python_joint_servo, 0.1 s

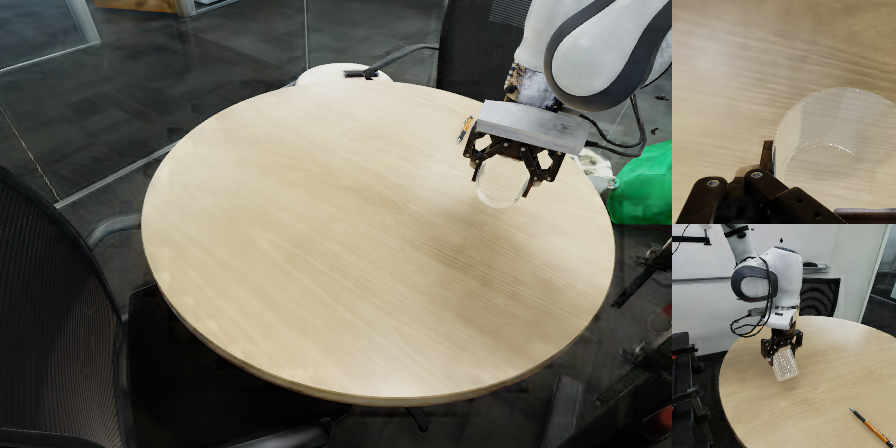R joints 7 27 -12 -137 17 163 66, 481 -65 83, 0 1 -100, 100 5 0, 82. Camera 445 538 512, 37 -61 -70, -85 -53 1
arm.servo_j([0.122, 0.474, -0.211, -2.397, 0.293, 2.843, 1.150])
arm.gripper.move(0.082)

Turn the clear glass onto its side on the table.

arm.servo_j([0.581, 0.572, -0.530, -2.375, 0.065, 2.854, 1.571])
arm.gripper.move(0.041)
